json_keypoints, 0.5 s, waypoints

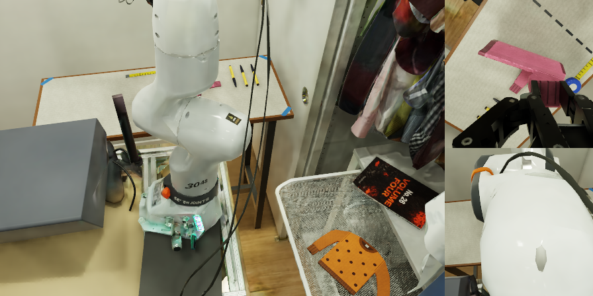R 528 44 218, -1 0 -100, 70 72 0, 27. Camera -564 -47 932, 65 -2 -76, -3 -100 0
{"arm": {"points": [529.2, 44.0, 337.9, 511.8, 27.4, 218.0, 544.6, 61.1, 217.8]}}

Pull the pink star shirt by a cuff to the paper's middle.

{"arm": {"points": [510.3, 184.0, 204.9, 503.2, 177.3, 84.9, 517.2, 191.6, 84.9]}}
